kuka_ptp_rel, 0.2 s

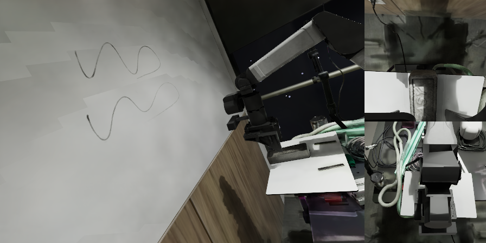R joints 0 117 104 -72 0 -2, 371 -3 102, 9 1 -100, 3 -100 0, 72. Camera 237 611 413, 60 -78 -16, -75 -49 -44

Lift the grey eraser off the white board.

PTP_REL {A1 -0.04, A2 2.84, A3 0.76, A4 -0.51, A5 0.08, A6 -0.25}
